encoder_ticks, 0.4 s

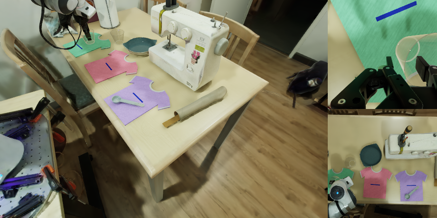R joints 50 49 4 -88 13 152 49, 439 633 66, 3 31 -95, 10 95 31, 40. Camera 351 -428 552, 32 53 -78, 86 -50 1
2619,2605,2098,1047,2193,3779,2602,40

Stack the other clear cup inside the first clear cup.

2619,2601,2098,1043,2194,3777,2598,36
